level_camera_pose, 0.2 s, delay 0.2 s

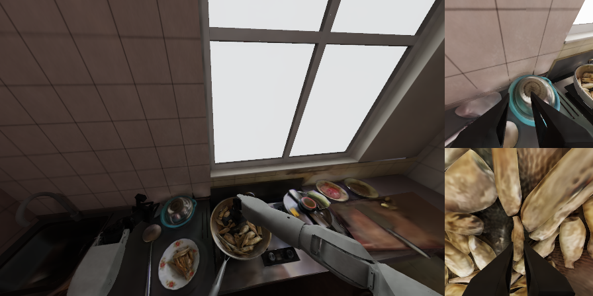R 86 845 449, -6 100 -2, -48 -2 88, 17. L -375 619 429, 24 37 90, 97 -1 -25, 39. Base. Camera 870, 0 51 86, 100 0 0
R522711362494600498452498588017 L406655357524537590597499475039 B500500500

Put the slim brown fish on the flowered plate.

R526704362495600499453499588013 L406655357524537590597499475040
